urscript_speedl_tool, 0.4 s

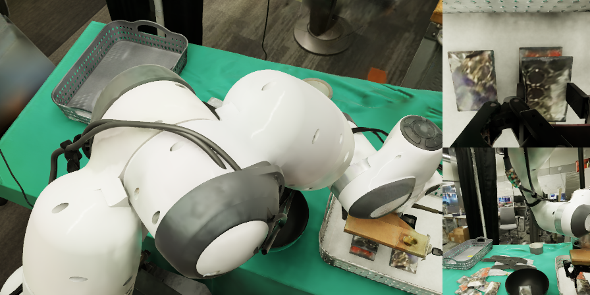R 305 903 396, 3 100 -3, -92 4 38, 46. Camera 961, 0 83 56, 100 0 0

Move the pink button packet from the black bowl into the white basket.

speedl(in_tool([0.017, 0.014, 0.011, 0.01, 0.00, 0.01]), a=5)
rq_move(50)
